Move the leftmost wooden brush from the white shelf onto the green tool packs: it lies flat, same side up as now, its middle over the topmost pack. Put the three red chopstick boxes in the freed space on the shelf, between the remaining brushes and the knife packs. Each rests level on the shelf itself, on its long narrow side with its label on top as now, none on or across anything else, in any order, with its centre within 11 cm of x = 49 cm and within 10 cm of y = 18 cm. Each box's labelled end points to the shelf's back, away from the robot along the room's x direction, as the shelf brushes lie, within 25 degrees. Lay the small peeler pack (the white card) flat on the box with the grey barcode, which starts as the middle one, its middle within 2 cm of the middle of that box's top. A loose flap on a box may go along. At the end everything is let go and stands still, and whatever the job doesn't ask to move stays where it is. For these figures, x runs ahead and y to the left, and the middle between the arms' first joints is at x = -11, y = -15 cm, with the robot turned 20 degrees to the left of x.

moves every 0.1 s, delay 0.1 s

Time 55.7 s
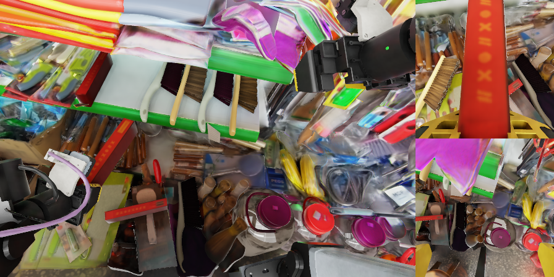C556 R558558323487588545598503521093 L449624296522570568596498471023

L486477503503480501490
L483486507504486502490
L484483512507491504490
L486478516510493504490
L487477518512495505490
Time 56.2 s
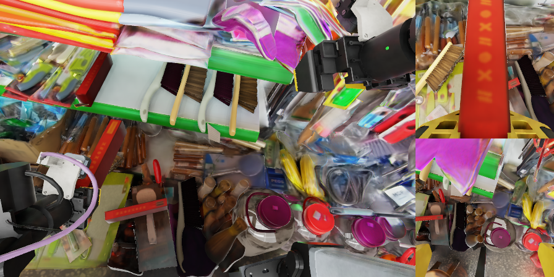C556 R558558323487588545598503521093 L449624292515575565599494484023

L490476518512496505490
L492477518512498504490
L494479516511499503490
L496483514508500502490
L497487510506500501490
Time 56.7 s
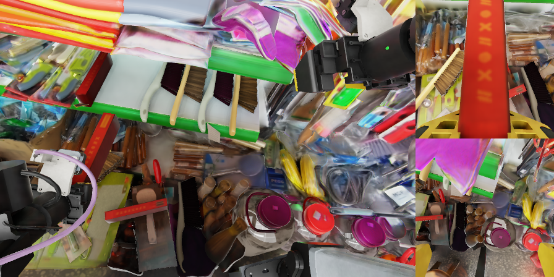C556 R558558323487588545598503521093 L447621294510571569599498488023

L498491507504500501490
L499496503
hold
hold
hold
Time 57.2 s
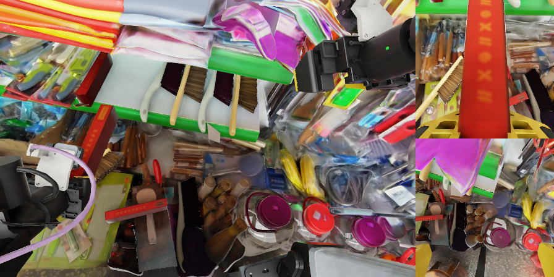C556 R558558323487588545598503521093 L446618296509568573599500488023

L502501514
L504502527
L506503540
L508503545501499500490
L508502546
L508502546503498500490
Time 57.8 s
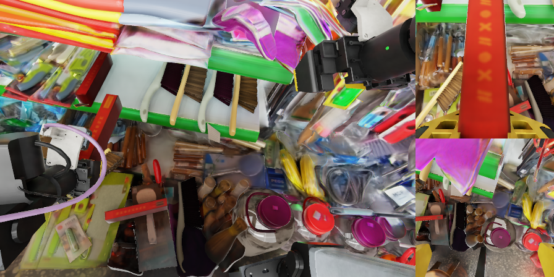C556 R558558323487588545598503521093 L447619308509569572599500488023

L508503546
L508505543
L508507543
L509509542
L509511538499499499490
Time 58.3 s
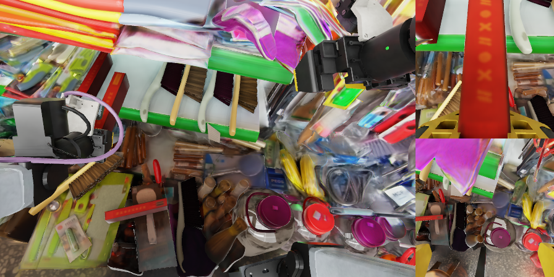C556 R558558323487588545598503521093 L449618327508567574599500489023

L510513537
L510515537
L510516532
L511518532
L510519531
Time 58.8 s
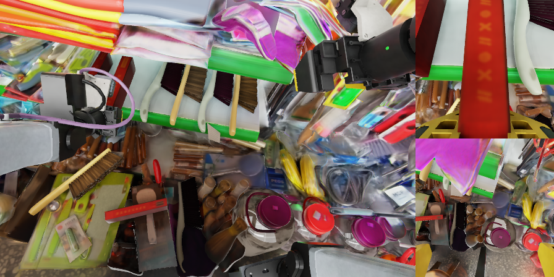C556 R558558323487588545598503521093 L450619344508565575599500489023

L510520528497499500490
L510523522496499500490
L509525516495500500490
L509526514495500500490
L508526510495500500490
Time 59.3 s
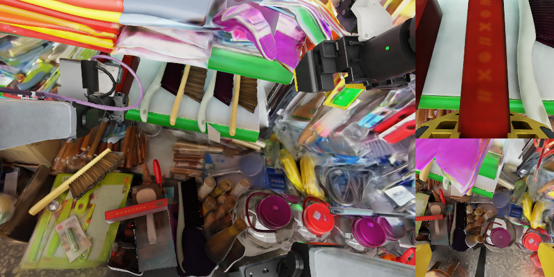C556 R558558323487588545598503521093 L451620356508564577599500490023

L508526506495500500490
L509526503495500500490
L508525502495500500490
L508524503495500500490
L508523504496500500490
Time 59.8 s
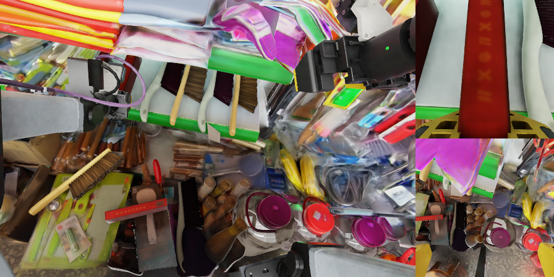C556 R558558323487588545598503521093 L452624360508565576600500490023

L508523503496500501490
L508522500496500501490
L508520498496501500490
L507518498496501500490
L507517498496501500490
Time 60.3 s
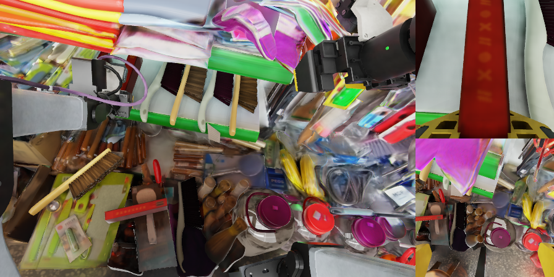C556 R558558323487588545598503521093 L452625362507565576600500491023

L507517497496501500490
L507519496496501500490
L507518496496501500490
L505512496
L502505498
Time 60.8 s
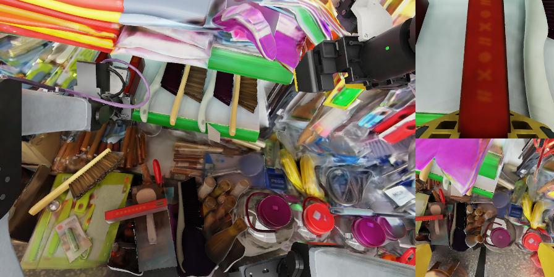C556 R558558323487588545598503521093 L454629362508567574599499489023

hold
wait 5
L499500499500499500522
L499501499500499500522
L500501499500500500518
L500504496
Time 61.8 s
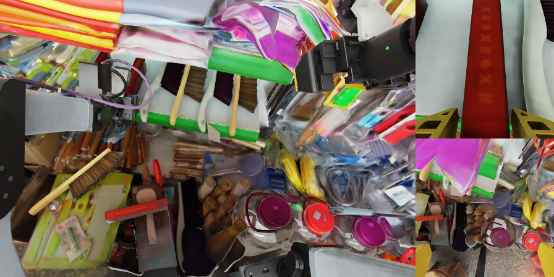C556 R558558323487588545598503521093 L454628363508565575599500490043

L500506494497500500500
L500506494496500500500
L500506494497500500500
L500506494497500500500
L498496484497500500500
L497486474497500500500
L495479464
L495470462
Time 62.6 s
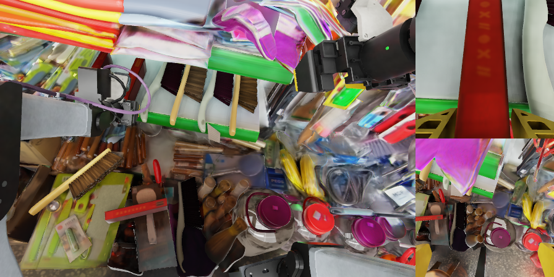C556 R558558323487588545598503521093 L454630357508569572599499490043

L495473466
L494484464
L492492462
L490495460
L492490477505501500500
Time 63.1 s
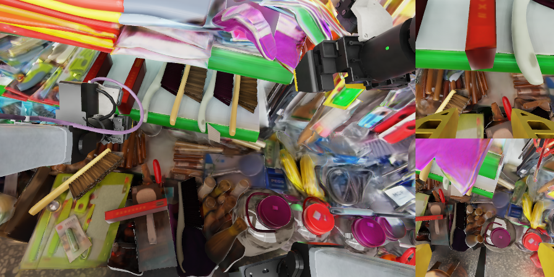C556 R558558323487588545598503521093 L453626339507571570600499491043

L493489481507502500500
L495493479507503500500
L494499469506504500500
L497495481506504500500
L497498486507508500500
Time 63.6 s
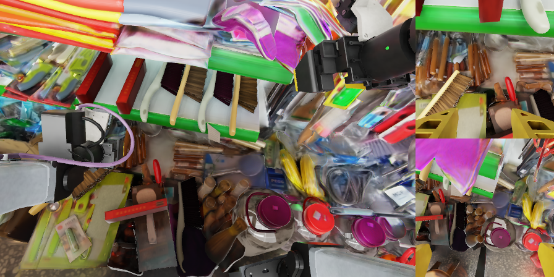C556 R558558323487588545598503521093 L450630324506572569600499493043

L496503488507513500500
L494512480506516501500
L495518481505521501500
L497522484504526501500
L500518491504523501500
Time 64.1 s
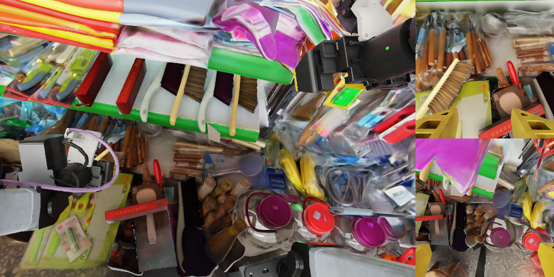C556 R558558323487588545598503521093 L445638314512573567598500482043

L502522489503526501500
L503525488503529501500
L499533485502531501500
L498533486502533501500
L499530489503534501500
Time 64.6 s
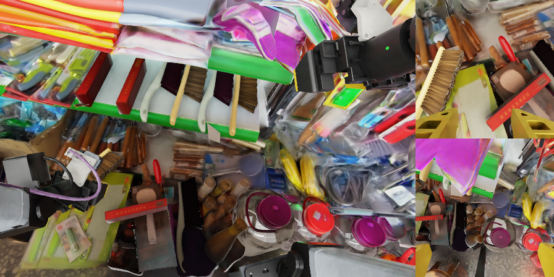C556 R558558323487588545598503521093 L440653306528577558590501456043

L500531487502535500500
L501535480500535499500
L503538474498534498500
L504538471497534497500
L505538469496533497500
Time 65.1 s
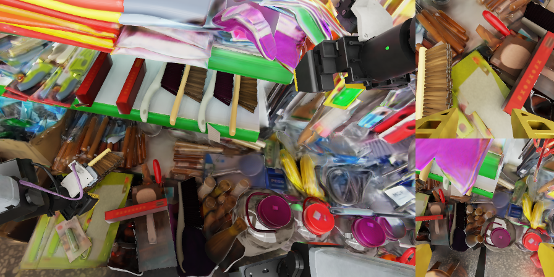C556 R558558323487588545598503521093 L435666304540579546571506429043

L509524474497525495500
L510521474496522494500
L510520474496520493500
L507523475495519493500
L509515475494514493500
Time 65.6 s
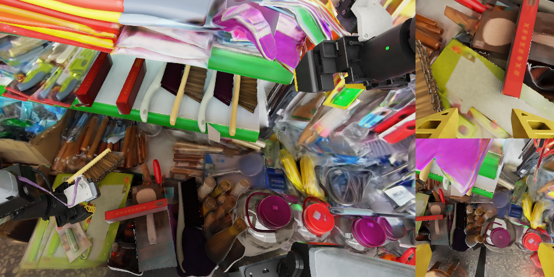C556 R558558323487588545598503521093 L432677300547582532547507412043

L510512475494512494500
L510511476493511494500
L509513477493510494500
L508512477493508494500
L509510477493507493500
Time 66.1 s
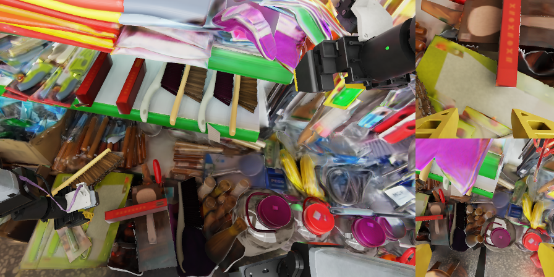C556 R558558323487588545598503521093 L431682297550583525535507406043

L509509478492507493500
L509509478492506493500
L510508478492506493500
L511506478492505493500
L512504479492503492500
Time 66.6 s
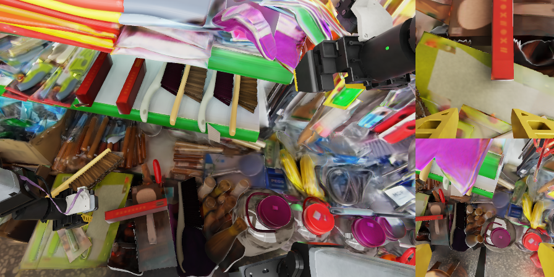C556 R558558323487588545598503521093 L430686296550584520527507404043

L512502480493502492500
L512501481493501492500
L512500481493500492500
L512501481493500492500
L512500483493500492500
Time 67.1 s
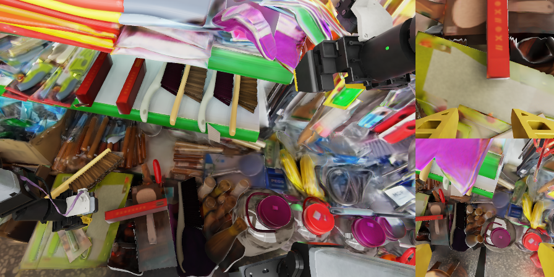C556 R558558323487588545598503521093 L430687295551584518526505403043

L511498488495500493500
L508496493497500495500
L506496497498500496500
L504497499
L502498501
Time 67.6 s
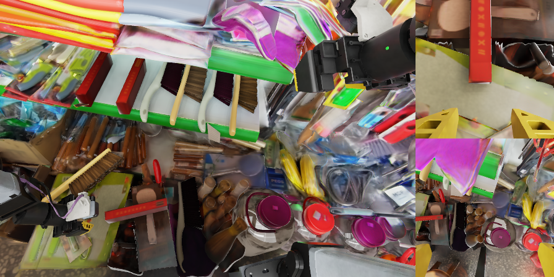C556 R558558323487588545598503521093 L432687291555582513525499403043

L501499501
hold
hold
hold
hold
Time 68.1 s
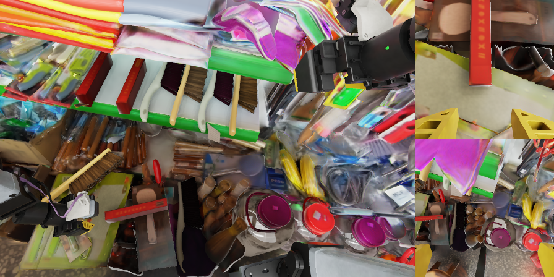C556 R558558323487588545598503521093 L433686291557581513525498403043

L506505504502500496517
L512508507503500491517
L520515510504500485508
L526517512505501482500
L522510508504501486500
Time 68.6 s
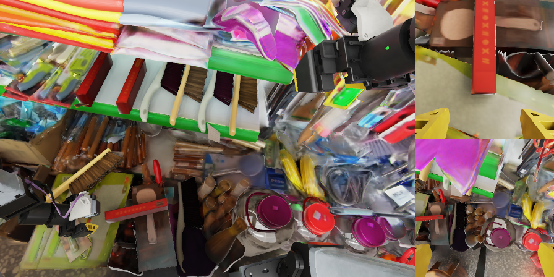C556 R558558323487588545598503521093 L435691293564575516526498404060

L520510505503501491500
L518510504502501495500
L516515505501502497500
L512512505
L507511507
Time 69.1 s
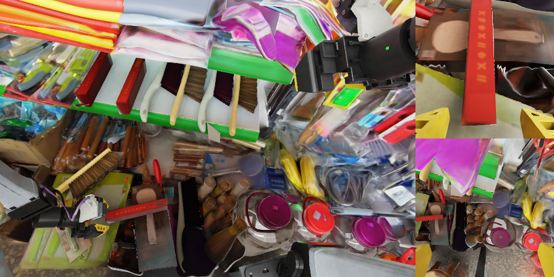C556 R558558323487588545598503521093 L442697293572567516525496403060

L505510508503499501500
L505511508503499501500
L506511506
L505511507
L504510508502500502500
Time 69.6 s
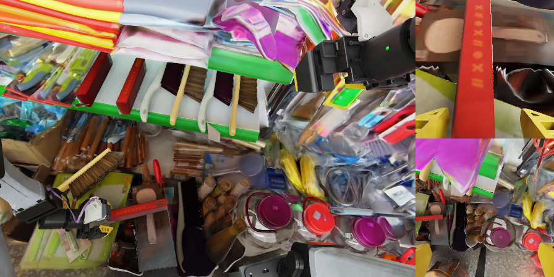C556 R558558323487588545598503521093 L443701293573567517525497403060

L504510508502500502500
L504507508
L503505507
L502503507
L502503506
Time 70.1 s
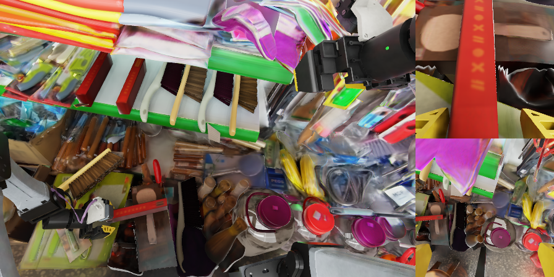C556 R558558323487588545598503521093 L444703294572567517525497403060

L502502506
L502502505
L501501503
hold
hold
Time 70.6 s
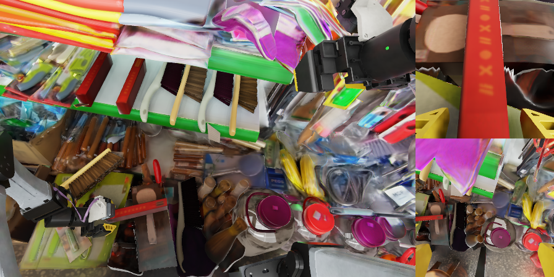C556 R558558323487588545598503521093 L444703296571568518525499403060

hold
hold
hold
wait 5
L501500499500500500460
L500500499500500500460
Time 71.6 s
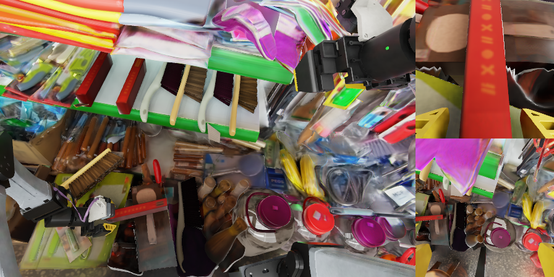C556 R558558323487588545598503521093 L444703296571568518525499403050

L500500500500500500461
L500500500500500500475
L500500500500500500478
L500500500500500500478
L500500500500500500478
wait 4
L500485500
L500470500
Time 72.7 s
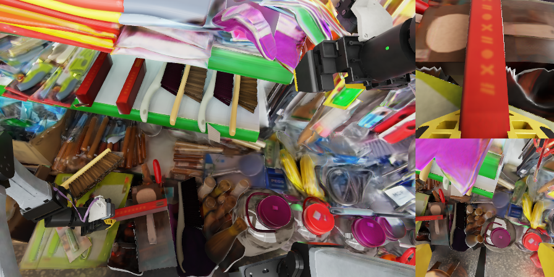C556 R558558323487588545598503521093 L444703296571568518525499403023

L499451501
L494435510
L488426517504494502490
L488424514502489502490
L490430507500482500490
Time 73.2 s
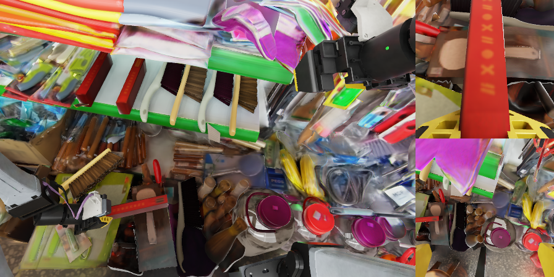C556 R558558323487588545598503521093 L445683295570568521528500404023

L489437508499477499490
L485444512501473499490
L482446518503471499490
L480446522506471500490
L479444523507470500490
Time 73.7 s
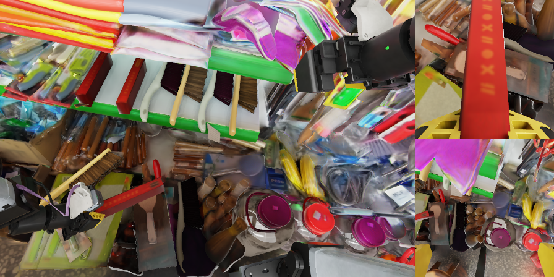C556 R558558323487588545598503521093 L445665291563570533551494414023

L479444523507470500490
L479444523507470500490
L478444522507471501490
L476445520506470502490
L476446518505470503490
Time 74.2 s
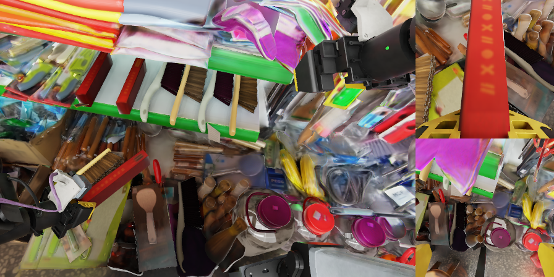C556 R558558323487588545598503521093 L441645293548569554579493439023

L475447518505470504490
L476447516505470504490
L479448513503470503490
L480449510502470502490
L479449509502469502490
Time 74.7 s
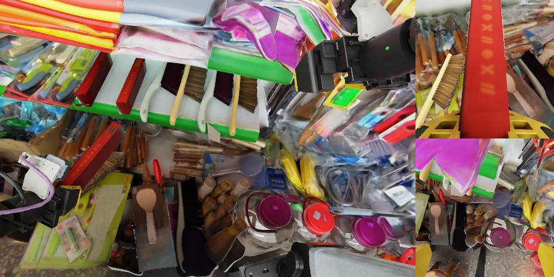C556 R558558323487588545598503521093 L437627296526569568595496468023

L481462508502476503490
L481471510504483504490
L481476513506489505490
L481475516509493507490
L482472519511495508490
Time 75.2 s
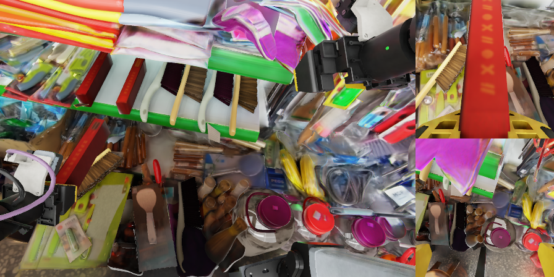C556 R558558323487588545598503521093 L436625293517574565598490485023

L482471520512496509490
L484472520511497509490
L487477517510498507490
L491485512507499505490
L496492507505500503490
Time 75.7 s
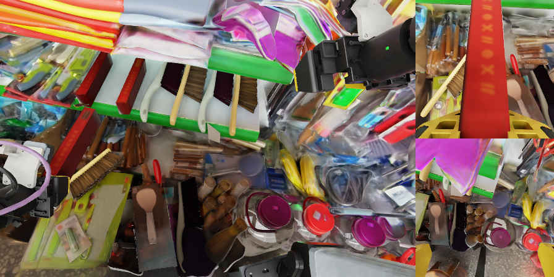C556 R558558323487588545598503521093 L433619297510570571599497488023

L498496504503500502490
L499497502
hold
hold
L501502499
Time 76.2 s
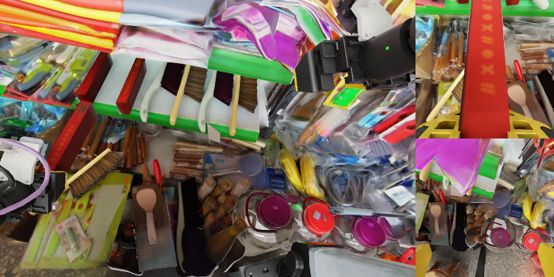C556 R558558323487588545598503521093 L432618298509568573599500489023

L501503499
L501503499
L501503499
L501503498
L501503498
L501503498
L501503498
L501503498
L501503498
L501503498
L503504513
L505504528
L504503528
L499495538
L495488547505497502490
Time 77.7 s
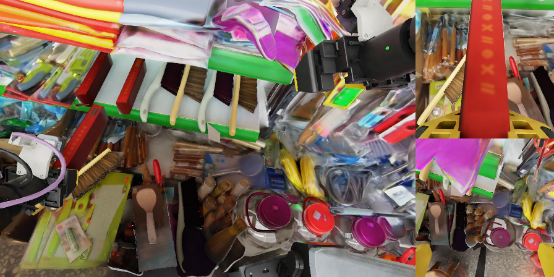C556 R558558323487588545598503521093 L435622303512571569599497486023

L497489555505497502490
L497489543504497502490
L496491541504497502490
L497493544503497501490
L499496550503497501490
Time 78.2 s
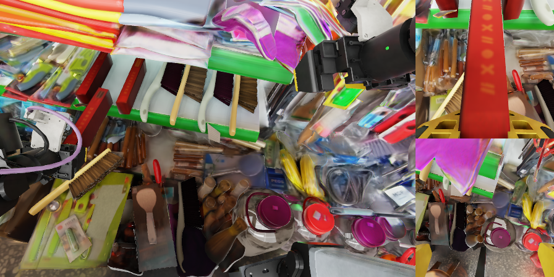C556 R558558323487588545598503521093 L436621317511570570599498486023

L500497553503497501490
L500497553503497501490
L499498549503497501490
L500499548503497501490
L501500547503497501490
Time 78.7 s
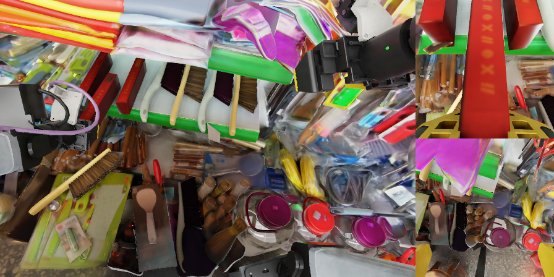C556 R558558323487588545598503521093 L437623336512570570599498486023

L501501544503497502490
L500502540502498502490
L499503534502497501490
L498504530502497501490
L499505525
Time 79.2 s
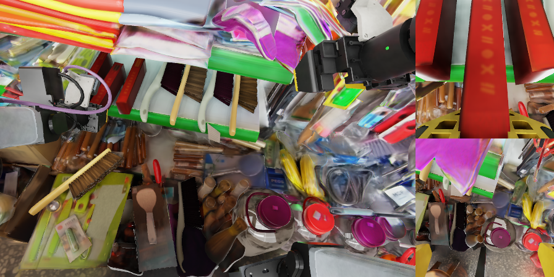C556 R558558323487588545598503521093 L438625349511569571599498487023

L499503519
L499501517
L498501516502498501490
L498502518502498501490
L498503518502499502490
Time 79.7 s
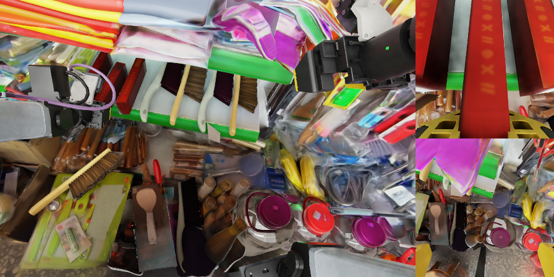C556 R558558323487588545598503521093 L439628352511570571599498487023

L499504517502499502490
L500506516
L499505513
L499504511
L498503508
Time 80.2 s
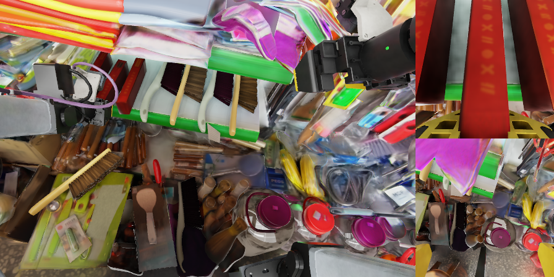C556 R558558323487588545598503521093 L439629355511569572599498487023

L498503508
L498503507
L498503507
L499503505
L499502503
L499502501
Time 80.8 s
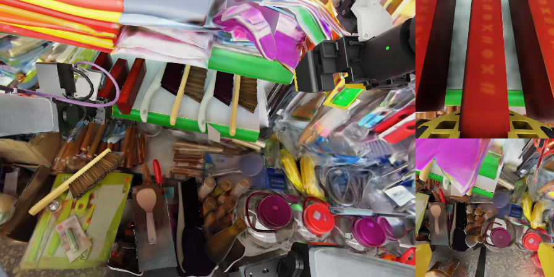C556 R558558323487588545598503521093 L439629357510568572599499487023

hold
hold
hold
L500502499
hold
hold
L500502499
L500501499
hold
L500501499
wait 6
L500501499
L500501499500500499515
L500501499500500499516
L500501499500500500514
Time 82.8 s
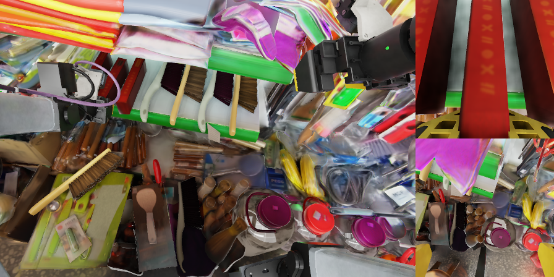C556 R558558323487588545598503521093 L439629357509568572599499488030

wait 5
L499491488
L497481477
L496479463
L494472457
L491472457
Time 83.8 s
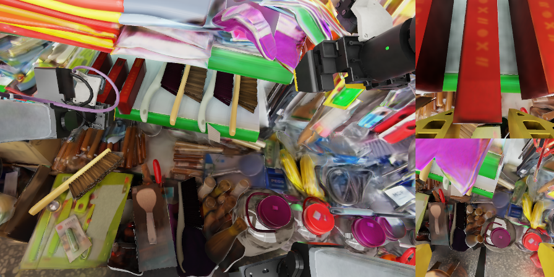C556 R558558323487588545598503521093 L439628351509570571599499488038

L491482456
L494491454
L497496452501503499500
L499493467503503499500
L498493470504503499500
